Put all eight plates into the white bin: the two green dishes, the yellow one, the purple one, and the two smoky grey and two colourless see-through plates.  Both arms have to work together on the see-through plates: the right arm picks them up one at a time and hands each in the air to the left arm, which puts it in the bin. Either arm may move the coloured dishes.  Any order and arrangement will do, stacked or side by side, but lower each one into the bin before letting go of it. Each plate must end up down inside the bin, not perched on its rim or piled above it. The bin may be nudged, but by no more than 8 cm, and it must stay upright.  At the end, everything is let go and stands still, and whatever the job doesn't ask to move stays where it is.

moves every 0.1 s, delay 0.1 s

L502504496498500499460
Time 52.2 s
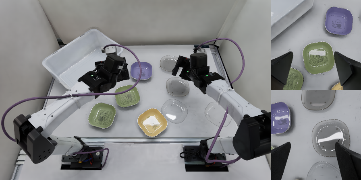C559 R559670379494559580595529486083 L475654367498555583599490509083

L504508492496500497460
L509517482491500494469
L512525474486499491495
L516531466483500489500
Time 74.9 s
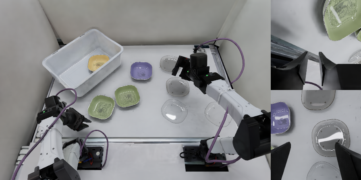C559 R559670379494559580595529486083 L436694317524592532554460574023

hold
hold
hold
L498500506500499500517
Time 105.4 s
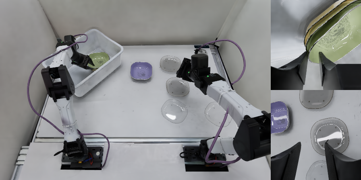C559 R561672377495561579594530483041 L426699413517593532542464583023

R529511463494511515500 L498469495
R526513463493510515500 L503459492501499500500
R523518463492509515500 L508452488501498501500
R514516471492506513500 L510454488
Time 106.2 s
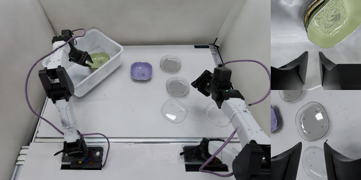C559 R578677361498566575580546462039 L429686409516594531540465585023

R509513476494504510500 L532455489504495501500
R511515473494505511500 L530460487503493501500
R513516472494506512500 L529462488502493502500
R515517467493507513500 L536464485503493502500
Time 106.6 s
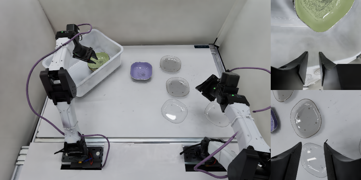C559 R584679356499568573573550454039 L438676407514593533538464585023

R515518465493507515500 L541467483502493501500
R517521460492508516500 L543474483503492501500
R516522458492508517500 L544482482502491501500
R513522458492507517500 L543495482501491501500
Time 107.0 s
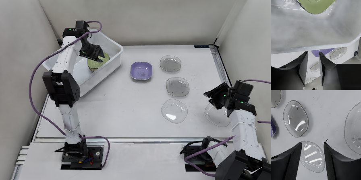C559 R594683347501571570559556442039 L451670403512593534536464586023

R511521459493506517500 L542501488503491501500
R510522459493505517500 L540506491504491501500
R509522459494505517500 L539507493505491501500
R508522459494505518500 L538506495506491501500
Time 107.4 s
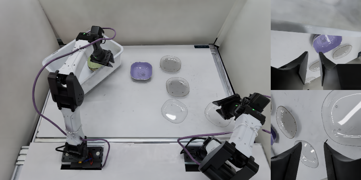C559 R603687335503575566542559431039 L465675396509595531534468589023

R506522460495505519500 L538505495507491500500
R505520461496505519500 L538506495508491500500
R505517462498505518500 L538507495508491499500
R505513466499505516500 L538508496508491499500
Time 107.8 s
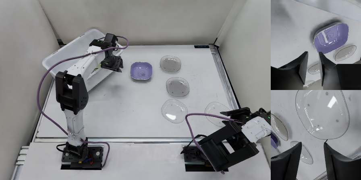C559 R611694323500580560521558422039 L477682392506595531530469590023

R507509469500505514500 L538509498508491498500
R503501482502501509500 L534511499507492497500
R498496493504498505500 L529512500506493497500
R493493501504495503500 L523513502505493497500
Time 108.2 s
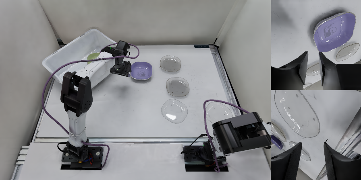C559 R616699312497582557506557418039 L488687389506594534527466590023

R492492504504496503500 L519513503504494498500
R493492504504497503500 L516514503503495498500
R493492504504498504500 L514516502502496499500
R494493504504498504500 L511519501501497500500
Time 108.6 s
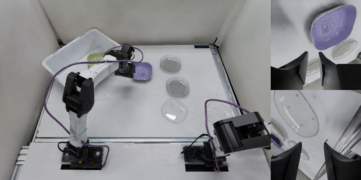C559 R616699312496582557508558419039 L494689389508592537522462590023

R495495503503499503500 L509519500
R496498502 L509518500
R498500501 L507514500500498500500
L507515500
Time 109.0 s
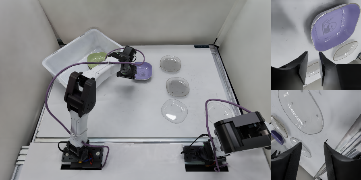C559 R614697313492580560508560421039 L496692390509592538521461590023

L507516499
L507515499
L506513498
L505511497
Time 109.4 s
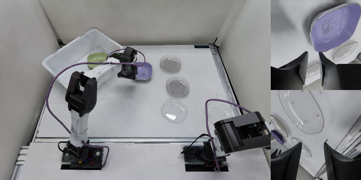C559 R614697313492580560508561421039 L497694390509592538520461590023

L504509497
L503509498
L503509497
L503508498
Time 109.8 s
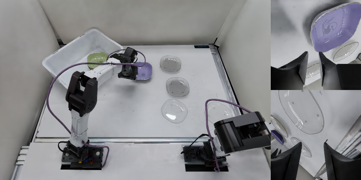C559 R614697313492580560508561421039 L497694390509592538520461590023

L501507499
L500504501
L499501501
L499499501
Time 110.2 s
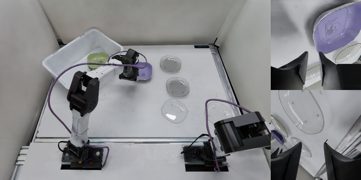C559 R614697313492580560508561421039 L498697389508592537520462590023

hold
hold
hold
R502509500 L499506505500500500517
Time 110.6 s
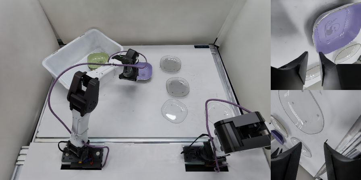C559 R614697313492580560508561421039 L498697389508592538520461590023

R504517501501500499500 L500513510501500500517
R504522504 L500522514501500500512
R504521507 L501526515
R506516509 L501524514
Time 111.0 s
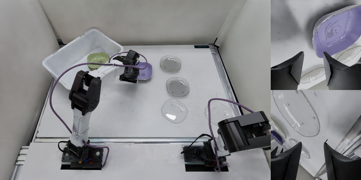C559 R614702313491580560507561421039 L499701391507592538520462590040

R507511509501500497500 L500516512
R505510509 L499508510
R504510509 L498503508
R502510509 L496502507
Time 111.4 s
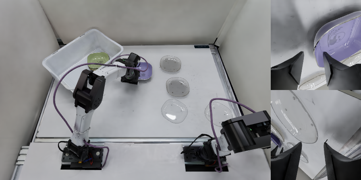C559 R615706315492580560509561421039 L500707393508592538520462590040

R502509508 L495503505
R502508508 L495505504
R502508508 L495505503
R502508507 L495505503
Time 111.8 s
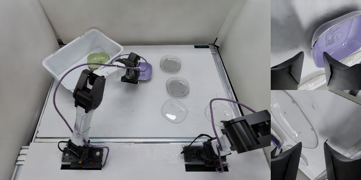C559 R615708318492579560509561421039 L500707394508592539519460590040

R502506505 L495504503
R502503503 L495503503
R502502502 L495503503
L495503503
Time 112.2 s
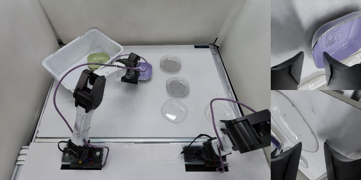C559 R615709319493579561508561421039 L500707394508592539519460590040

L496502502
L498501501
hold
hold
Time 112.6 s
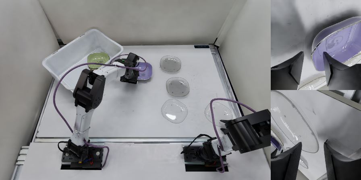C559 R615710319493579561508561421039 L499708395507592539519461590040

hold
hold
hold
R500500499500500500461 L501499500500500500460
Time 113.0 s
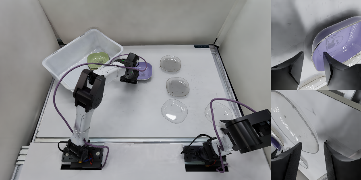C559 R615710319493579561508561421039 L499708395507592539520461590040

R500500499500500500461 L501499500500500500460
R500500499500500500476 L501499500500500500475
hold
hold
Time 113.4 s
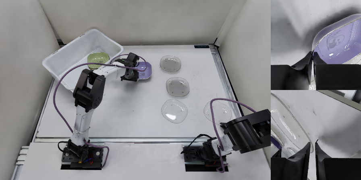C559 R615710319493579561508561422005 L499708395507592539520461590005

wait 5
R497492501 L499488497502499500496
R495484502500498500496 L499477495504498501496
R490478507500496500496 L495463493506497501496
R487473512500494499496 L492449492508497500496
R486471517501493499496 L491435491511497499496
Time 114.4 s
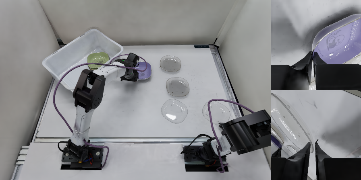C559 R612708319490580559509560421005 L498707394505592538520461590005

R494476514501497499496 L495441496512498498496
R492478514501498501496 L492441499512498498496
R489479516501498501496 L488447499510498498496
R485477520501496501496 L483448497509498499496
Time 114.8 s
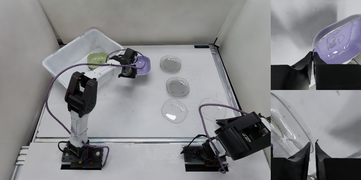C559 R607704322485580558516559421005 L496693393506589546518454587005

R491479517 L485456497508499499496
R488477520502497500496 L488464499508499499496
R485477522502497500496 L491475500506499500496
R486478522502497500496 L493485500504500500496
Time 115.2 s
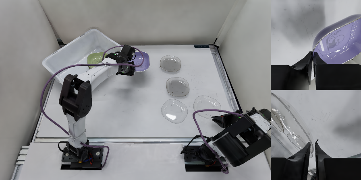C559 R601701326480581555522559422005 L494685392507587549517450585005

R487478522502498500496 L494487500504500500496
R491479520502500500496 L495486501504500500496
R492480519502499500496 L496486501505500500496
R492480519503499500496 L498484503505500499496
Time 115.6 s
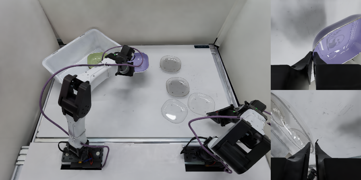C559 R594698330475581553528558424005 L493685391505587549517451585005

R496481517503501500496 L499487503504500499496
R498482516503501500496 L501493504503500499496
R499483515504501499496 L502500504
R499483515504501499496 L502502503
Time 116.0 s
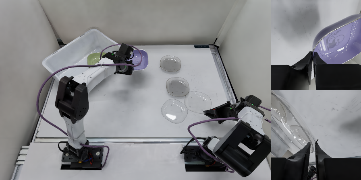C559 R591697332472582551530558424005 L492681391506585552517448583005

R498483515504501499496 L502503502
R498482516504501499496 L501503501
R501482515505502498496 L501504501
R504483514505502498496 L501504500
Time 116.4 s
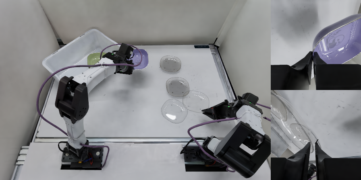C559 R588696333470582549532557424005 L492680392506584553517446583005

R506485512505503498496 L501504500
R506485512505503498496 L500505500
R506485512505503498496 L501504500
R506485512505503498496 L500504499
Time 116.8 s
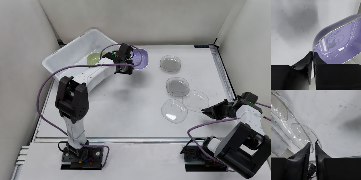C559 R588696334471582549532557424005 L492680392506584553517446583005

R505487511505502498496 L500504500
R503491507504501499496 L500504500
R501497504 L500504499
R500499502 L500504500
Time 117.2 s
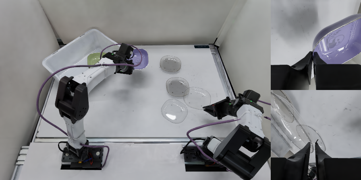C559 R589693336473581553531559426005 L492680392506584553517446583005

R500499502 L500503500
L500503499
L500501499
hold
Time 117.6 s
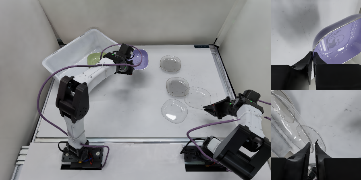C559 R590692336474580553531559426005 L492681392506585553517447583005

hold
hold
L495492500
L490484501502501499496
L478469504503501499496
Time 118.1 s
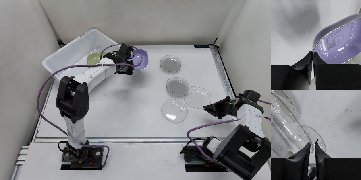C559 R590692337473580554531560426005 L492681392506585553517447583005

L467456506504502499496
L461450508505502498496
L461445509505502497496
L465448511505502496496
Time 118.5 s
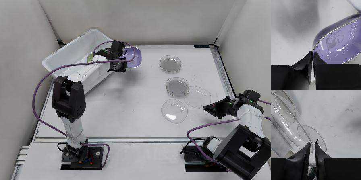C559 R589692337473580554531560426005 L481678395503585552517448584005

L463456514504501496496
L462465512503501496496
L464470511501502496496
L466473512501502496496
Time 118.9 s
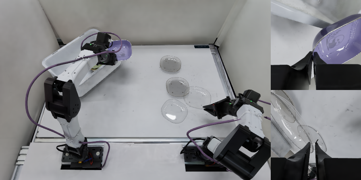C559 R589692337473580554531560426005 L467671401503584555513446583005

L467475514501503496496
L467485514500503497496
L467497513497503498496
L467506512496503498496
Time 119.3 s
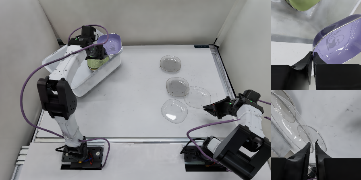C559 R589692337473580554531560426005 L453665407502582556509444582005

L469508512496503498496
L471512510496504499496
L473514510496504500496
L477519508495505500496
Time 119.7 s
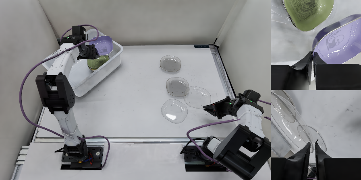C559 R589692337473580554531560426005 L440671411500586552508448585005

L480523507495505500496
L483527505495505501496
L487526504495505501496
L493517504497505500496
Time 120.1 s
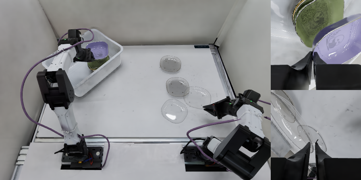C559 R589692337473580554531560426005 L432682412498589545510456589005

L497515504498504499496
L499511505499503499496
L500509505500503499496
L500509504500502499496
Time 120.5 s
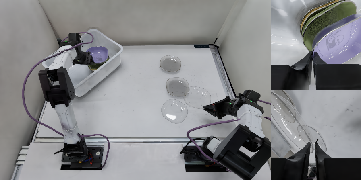C559 R589692337473580554531560426005 L429689412498592540513460591005

L501507504500502498496
L501506503499502498496
L502508501498502498496
L503508501498502498496
